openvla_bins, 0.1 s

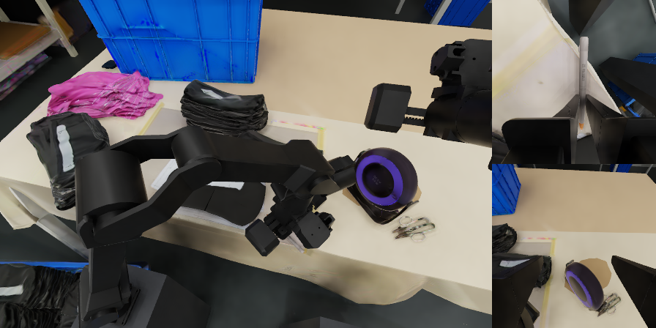R 276 -79 383, 19 -23 96, 97 17 -15, 86. L 83 147 546, -3 59 80, -76 51 -40, 6. Camera 543, -1 -58 -81

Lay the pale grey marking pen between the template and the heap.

128 128 128 128 128 128 255 128 128 127 128 128 128 0
